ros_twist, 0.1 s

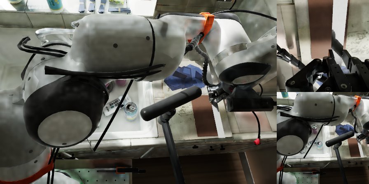R 300 -579 126, 0 -3 -100, 0 100 -3, 24. Camera 29 -212 740, 42 -11 -90, -1 -99 11

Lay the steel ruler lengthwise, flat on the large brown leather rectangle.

twist: {linear: {x: -0.051, y: -0.025, z: -0.123}, angular: {x: -0.02, y: 0.01, z: -0.08}}
gripper: {position: 0.000}
